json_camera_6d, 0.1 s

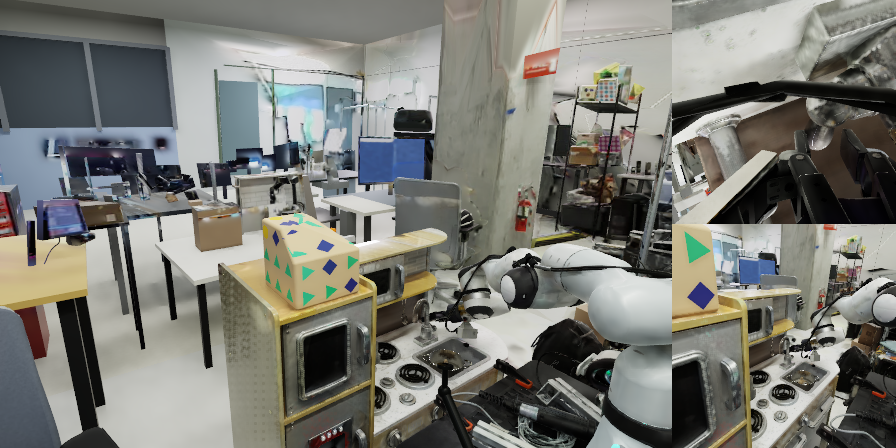R 372 395 1585, -71 34 61, -69 -20 -69, 30. Camera 853, 0 -97 -26
{"arm": {"position": [0.372, 0.395, 1.585], "rotation": [0.111, 0.917, -0.383, -0.694, -0.204, -0.690], "gripper": 0.030}}

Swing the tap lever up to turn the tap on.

{"arm": {"position": [0.375, 0.397, 1.589], "rotation": [0.118, 0.914, -0.388, -0.704, -0.198, -0.682], "gripper": 0.030}}
